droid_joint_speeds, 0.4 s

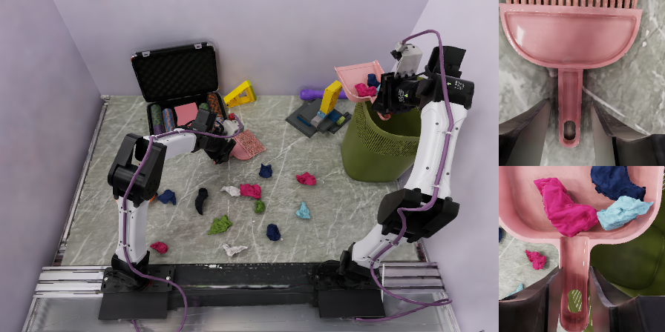R joints -19 95 116 -68 -28 -23, 386 -368 344, 72 24 -65, 27 -96 -6, 26. L joints -23 121 80 -13 20 25, 434 70 24, 36 -53 -77, -82 -58 1, 41. Camera -180 9 947, 52 -3 -85, -2 -100 3

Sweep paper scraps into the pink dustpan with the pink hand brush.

[-0.24, 0.02, 0.02, 0.06, 0.05, 0.48, 1.00, 0.03, -0.07, -0.12, 0.24, 0.10, -0.02, 0.50]
